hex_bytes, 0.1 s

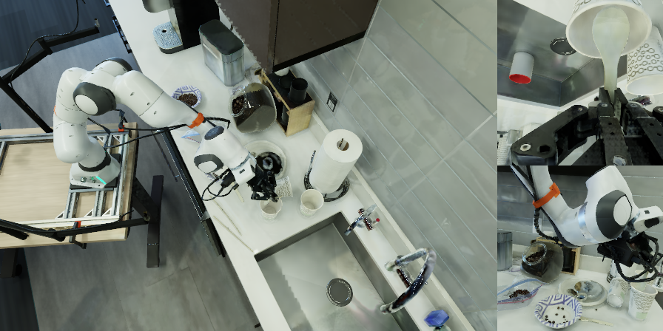R 92 1121 441, 60 71 -37, 52 1 86, 10. Camera 1307, 0 89 46, 100 0 0

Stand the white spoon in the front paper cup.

855800852800800800FFE
